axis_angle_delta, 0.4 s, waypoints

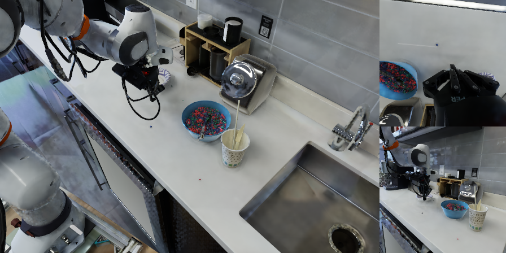R 491 -4 72, 3 -1 -100, 21 98 0, 2. Camera -76 -512 741, 57 35 -74, 52 -85 0

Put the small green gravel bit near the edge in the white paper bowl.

position: 12.6 10.2 -0.1; rotation: 0.19 0.90 -0.39 2.2; gripper: 0.0
